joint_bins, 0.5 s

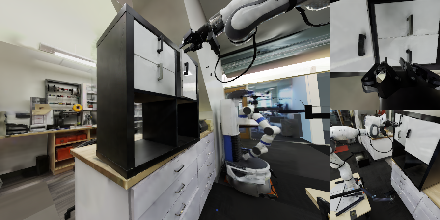R joints 1 -21 -6 -116 -16 176 20, 630 -53 653, 98 -10 -16, 12 99 10, 49. Camera 391 519 265, 56 -82 5, -82 -57 -5

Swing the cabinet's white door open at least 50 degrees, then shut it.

164 116 81 128 148 108 94 123
